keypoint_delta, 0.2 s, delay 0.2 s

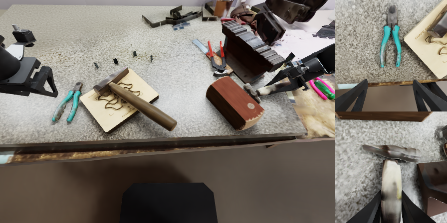R 375 414 337, -58 81 0, -34 -24 91, 27. L -318 308 231, 0 99 11, 100 0 -4, 70. Base. Camera 431, 2 86 50, 100 -2 0

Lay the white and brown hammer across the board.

R495453497501498497506506480 L500500500505501500496501500 B500500500
